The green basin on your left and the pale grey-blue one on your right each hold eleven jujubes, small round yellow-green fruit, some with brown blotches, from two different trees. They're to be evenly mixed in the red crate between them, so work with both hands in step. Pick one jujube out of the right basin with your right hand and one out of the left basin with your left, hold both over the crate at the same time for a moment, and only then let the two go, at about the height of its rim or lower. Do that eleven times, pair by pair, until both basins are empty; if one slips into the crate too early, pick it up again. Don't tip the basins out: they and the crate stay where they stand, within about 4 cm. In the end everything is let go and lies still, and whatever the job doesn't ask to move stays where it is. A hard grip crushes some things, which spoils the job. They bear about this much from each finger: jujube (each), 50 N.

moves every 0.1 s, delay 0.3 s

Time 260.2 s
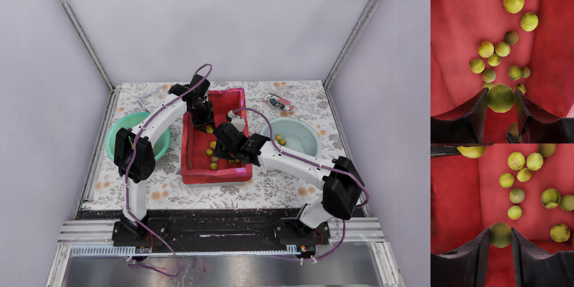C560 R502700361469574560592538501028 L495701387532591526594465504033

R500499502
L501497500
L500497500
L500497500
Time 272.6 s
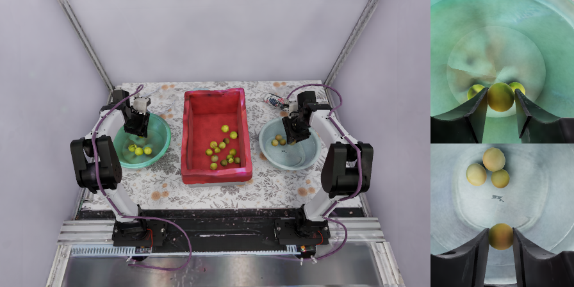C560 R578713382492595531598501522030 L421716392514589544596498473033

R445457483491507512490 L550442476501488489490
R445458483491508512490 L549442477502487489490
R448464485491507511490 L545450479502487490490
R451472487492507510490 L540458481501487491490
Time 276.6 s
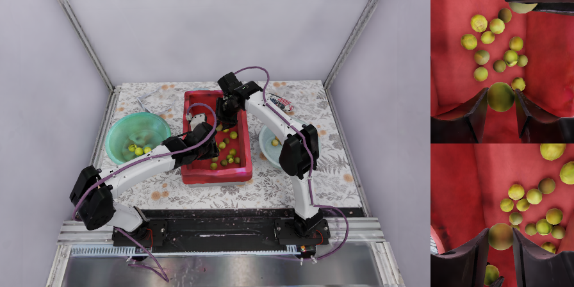C560 R501699388463590525593538500030 L497700362528573562593463502033

L502496501
L502497501
L502497501
L502497501
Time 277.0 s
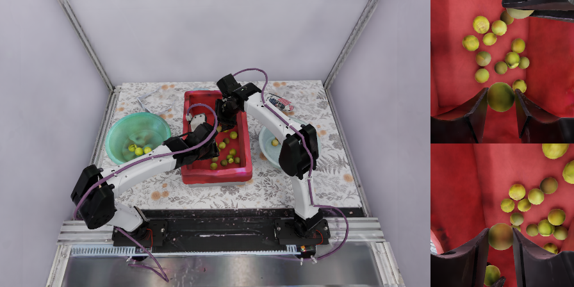C560 R501701388463590525592538500030 L497701362526573563593464503033

L501497501
L501497501
L501497501
L501497501
L501498500
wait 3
R500499500500499500514 L500500499500500500518
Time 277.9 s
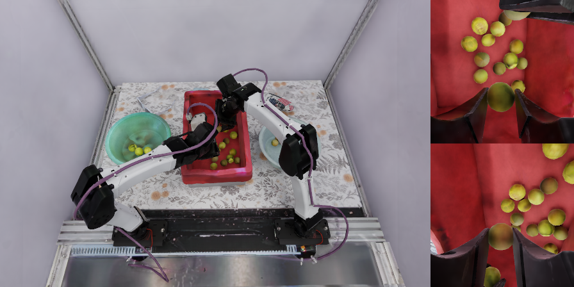C560 R501701388463590525592538500030 L497700363526572564593463503033

R500499500500500500514 L500500500500500500518
R500499500500500500512 L500500500500500500516
hold
hold
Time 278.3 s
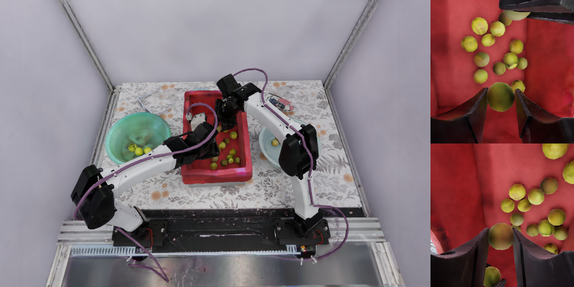C560 R501701388463590525592538500036 L497700363526572564593463503041

hold
hold
R506489500501500501500 L491490502
R512479500 L483481504
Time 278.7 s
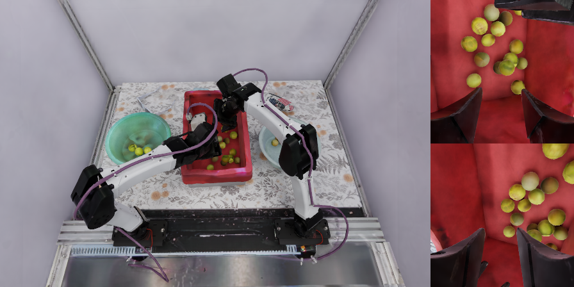C560 R501701388463590525592538500043 L497700363526572564593463503050

R523462501504495501500 L468464507498497501500
R531444501507490500500 L454450509496494502500
R540439504511486500500 L446450508494491504500
R546442501511483498500 L444461503491491506500
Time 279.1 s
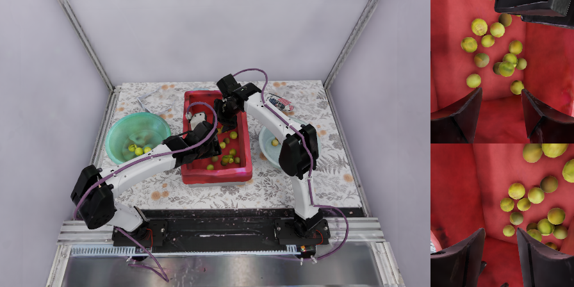C560 R501700387464590524593538500043 L496698364526572564593463504050

R547457495510482497500 L444483496488492508500
R546467493508482496500 L445496494487493509500
R545477493507483496500 L446504494487494508500
R545482494508483496500 L448504496488494507500
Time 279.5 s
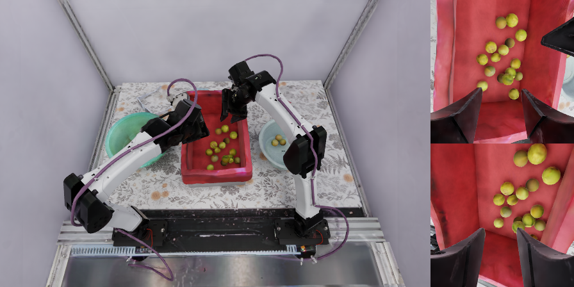C560 R511688391462588527592537511043 L484680371520571567591461515050

R544485495508483496500 L449505498489494506500
R545488494508483496500 L450506499490494505500
R543492494507482496500 L452510500490494505500
R543497494507482496500 L454514501490494505500
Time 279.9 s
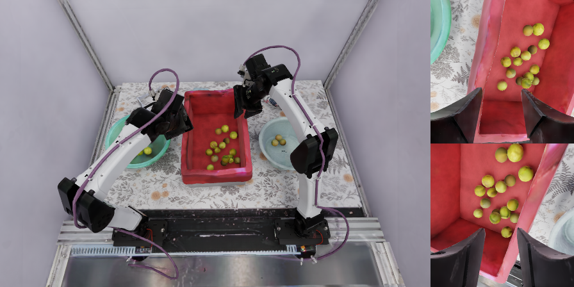C560 R522684391462589526592533524043 L470679373510577563591467526050

R541502495507482496500 L456517502490494505500
R539505495507482497500 L458521504490495504500
R536507497508482497500 L459525504490494504500
R534509500509482497500 L461529504490494504500
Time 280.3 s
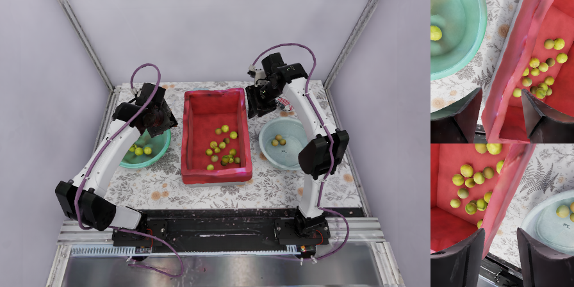C560 R536684392462589526589527537043 L455680375501581559588472538050

R531512502510482498500 L463533504490494504500
R529514504510483498500 L464538504490494504500
R527516504510483498500 L464541504490493504500
R526517506511483498500 L463542505490493503500
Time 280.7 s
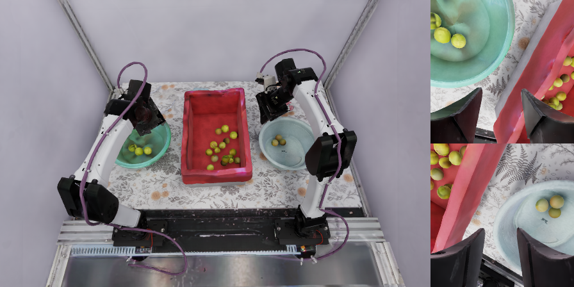C560 R549690390464591521583522551043 L441684379491584553585478549050

R525517506511483498500 L463540506491493504500
R526517506511483498500 L461540506491492504500
R526517507511483498500 L462540504491492504500
R525518507511483499500 L462541503491491505500
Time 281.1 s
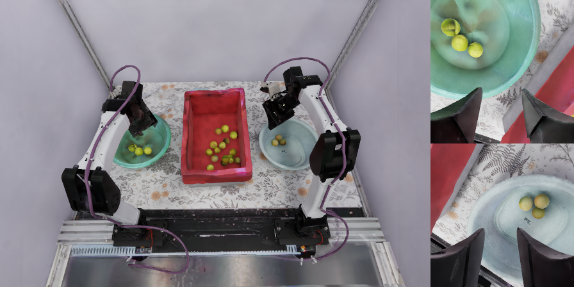C560 R558699390464592518576518562043 L430693382485587546580484557050

R524519507511483499500 L462543500491491505500
R523521507511483499500 L462544498491491505500
R515513506509486499500 L472535495492494504500
R512513506508487499500 L475533493492494504500
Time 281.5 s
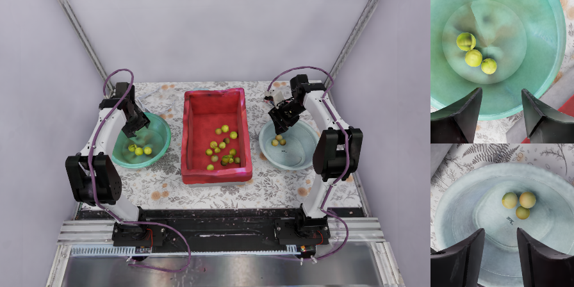C560 R566708391465592517568513573043 L420702386479589540575489565050

R509513506508488500500 L479531491493495504500
R510517504506489500500 L478533490492494504500
R509513502504492501500 L481529487492495503500
R506511504504494501500 L484526487493496503500
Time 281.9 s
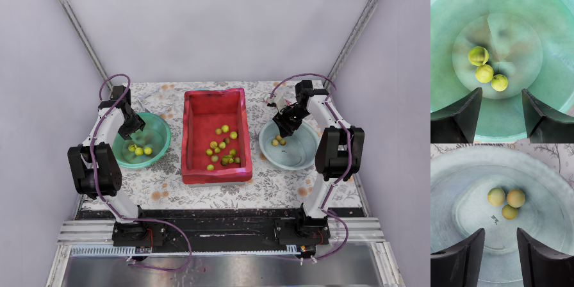C560 R572714392465592518558507581043 L413710388474590535570493571050

R503512503503495502500 L487523486494497502500
R502515501501496502500 L487523486494497502500
R502515500500497502500 L487524486494497502500
R502514500500498502500 L488523485494497502500
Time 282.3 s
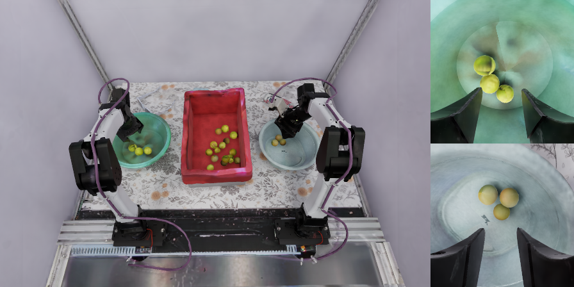C560 R574717392465592519553502585043 L409715388471590532568496573050

R502515499500498502500 L489522485494498501500
R502514499500498502500 L489521485494498501500
R502514500 L489521486494498501500
R502511499 L491520485493499501500
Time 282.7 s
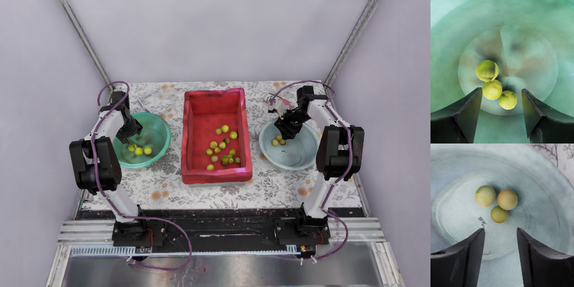C560 R575720393465592519550501586043 L407718388470590531567497575050

R501509499 L493517485493499501500
R501507498 L494515484493499501500
R500506498 L494514484494499501500
R500506498498499503500 L494513484494499501500
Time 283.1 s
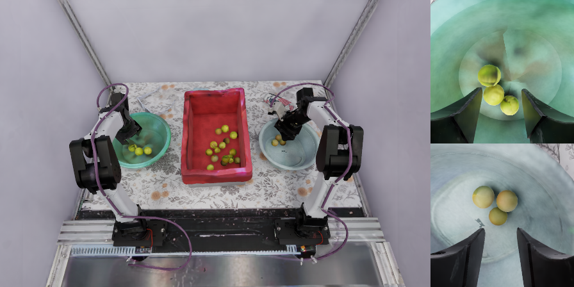C560 R575722393465592520549500587043 L406721388469590531566497575050

R500506497498499503500 L494513484494499501500
R500506497 L495511486494499501500
R500503498 L497507490496500501500
R499501498 L499504494497500500500
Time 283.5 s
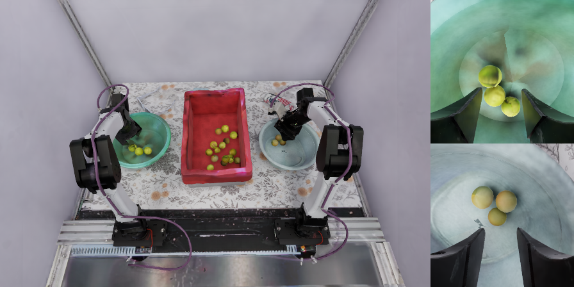C560 R575723393465591520549500587043 L406721388469590530566497575050

R499500499 L500502495
L501500497
L501500498
hold
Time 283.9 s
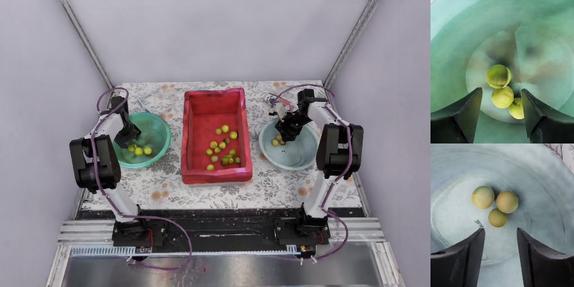C560 R575724393462591519549502587043 L404724385468591526565501576050

hold
hold
hold
hold
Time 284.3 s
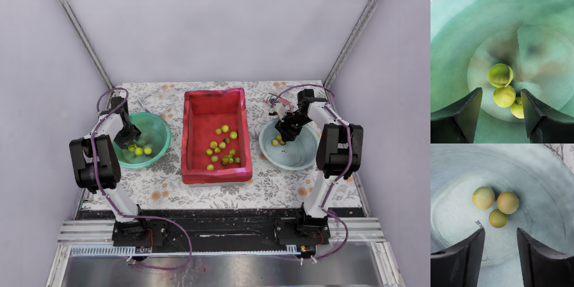C560 R575724393462591519548502588043 L404724384468591525565501576050

hold
hold
hold
hold
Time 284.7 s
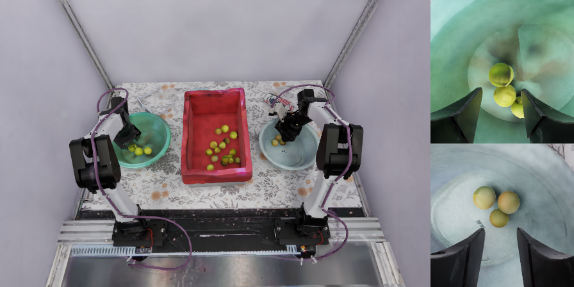C560 R575724392462591518548503588043 L404724384468592525565502576050

R499502501501501499500 L499502502
R499505500501502499500 L498505502
R498508500500503499500 L497507503
R498508501501504499500 L497507503
R498507503501504499500 L496508503
R499509503502505499500 L497509503
R499510503502505499500 L497511503
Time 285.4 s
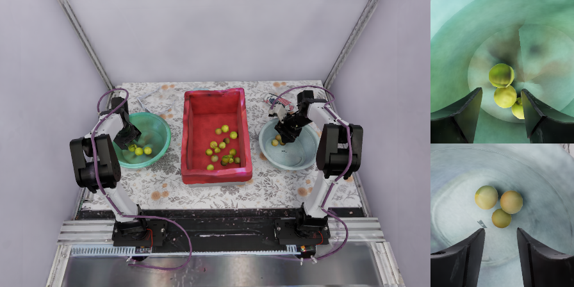C560 R575725391462591517549504587043 L404725383468592524565502576050

R499511503502505499500 L498513503
R499510504502505498500 L498513503
R500509506502505498500 L497512503
R500508505502504498500 L498509504
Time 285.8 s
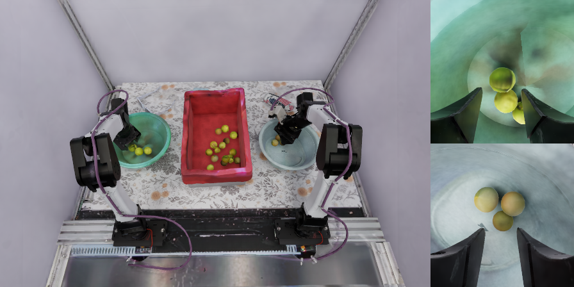C560 R575728391462591518552505585043 L403727384468592524564502577050

R500509505502503498500 L498509504
R500510503502503498500 L499510504
R500511503501503498500 L499511502
R500512503501503498500 L500512502
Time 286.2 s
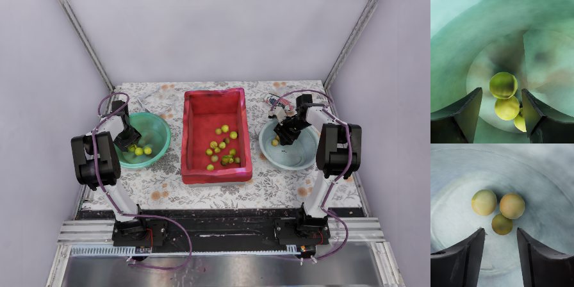C560 R575730391462591520554504584043 L403730383468592524564503577050

R500512504502503497500 L499512502
R500512504502503497500 L499512503
R500509504502503497500 L499510503
R499506505502502498500 L500506503
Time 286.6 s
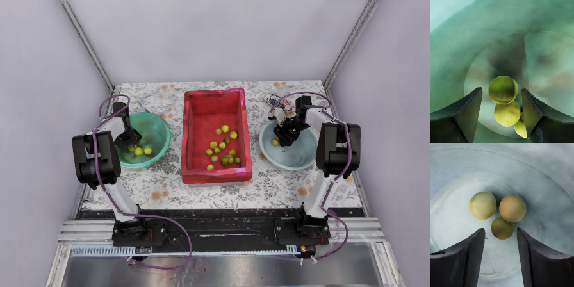C560 R575732391463591520556505583043 L403733384468592524564503577050

R499504505502502498500 L500503503
R499503504 L500502503
R499503503 L500502502
R499503502 L500502502
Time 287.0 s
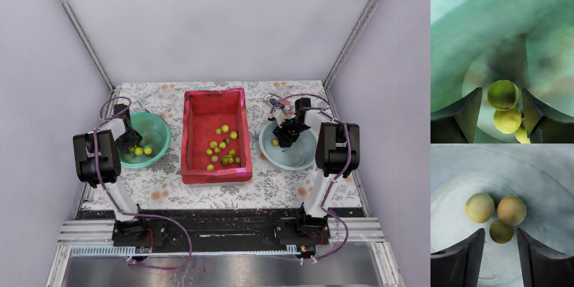C560 R575735391463591521557504582043 L403735384468592524564503577050

R499502502 L500502502
R499501502 L500501501
R499500502
hold
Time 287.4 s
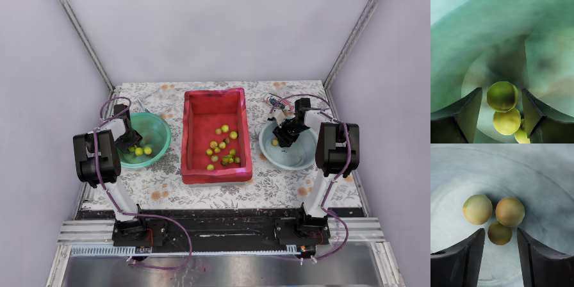C560 R575735392464591522558503581043 L403735384468591525565502576050

hold
hold
hold
hold
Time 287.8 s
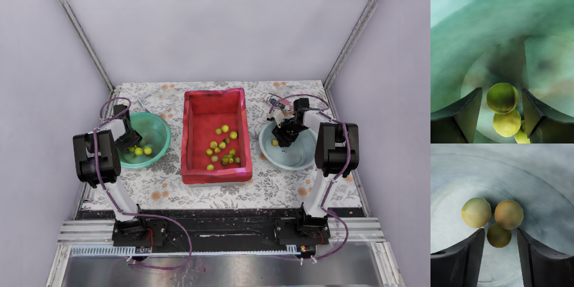C560 R575735392465591523558502581043 L402736384468591525565501576050

R500500499500499500473 L500500500500500500474
R500500499500499500473 L500500500500500500474
R500500499500499500481 L500500500500500500480
R500499500500499500489 L500500500500500500487
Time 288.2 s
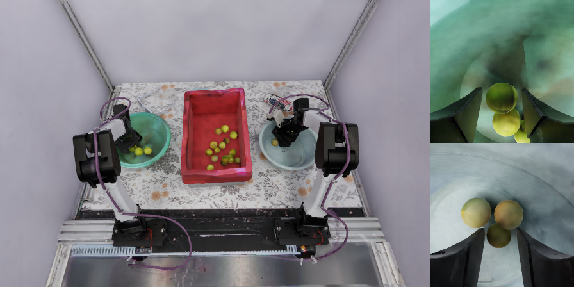C560 R575735392465591523558502581039 L403736384469591525565501576047

R500499500500500500489 L500500500500500500487
R500499500500500500489 L500500500500500501487
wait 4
R502489499 L502487503
R503478498 L504474505
R503459496499501501490 L512453506501502500490
R502439497500503501490 L518432510503504499490
R495424501501508503490 L532420507507508498490
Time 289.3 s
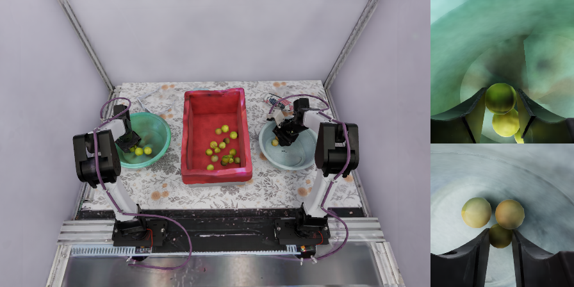C560 R575735392465591522558502581028 L403736384469592525565501576037

R494436501502508503490 L527435502507507498490
R489440497499512504490 L535440493506509496490
R478447493495515506490 L540450488505510494490
R468442494494518507490 L548449486506512494490
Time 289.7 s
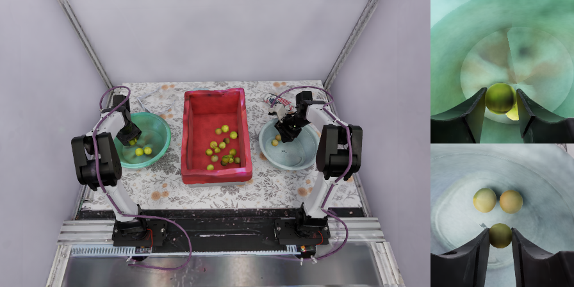C560 R575723392465591522560504580028 L407722387470591529569500573037

R459437497496519508490 L554446487509514493490
R457436497495521508490 L553445487510513493490
R457438496495522508490 L551448486509512493490
R458439496494523508490 L551451486508511493490
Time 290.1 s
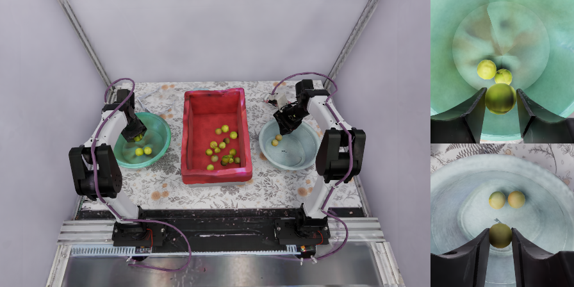C560 R570712392465591522567508574028 L416712384475591533574496567037

R462451495494522507490 L549453486508510493490
R466462495492520506490 L546454487508509493490
R476478496492517504490 L536460489507506493490
R477485497492515504490 L535462489507505493490
